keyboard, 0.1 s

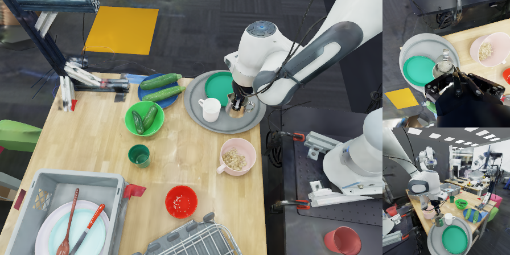R 163 766 470, -2 100 -5, -32 -5 -95, 5. Camera 909, 0 89 45, 100 0 0

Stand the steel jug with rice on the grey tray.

> f3 w1 x5
